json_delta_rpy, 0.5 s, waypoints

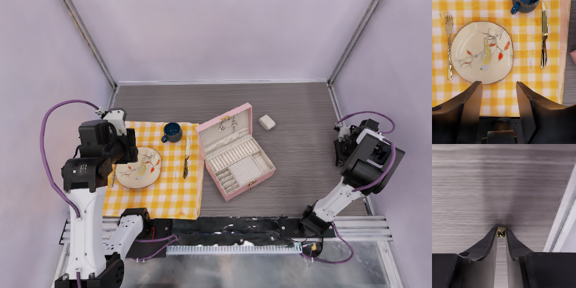R 266 -498 16, 24 -3 -97, 5 -100 4, 9. L 195 309 284, 74 0 -68, 0 -100 0, 40. Camera -168 20 947, 50 1 -87, 0 -100 -1

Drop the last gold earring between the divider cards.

{"right": {"position": {"x": -20.4, "y": 69.8, "z": 58.4}, "rotation": {"roll": 2.6, "pitch": -0.9, "yaw": 18.5}, "grip": 0.00}, "left": {"position": {"x": -0.1, "y": 0.0, "z": -0.1}, "rotation": {"roll": 0.0, "pitch": 0.1, "yaw": 0.0}}}
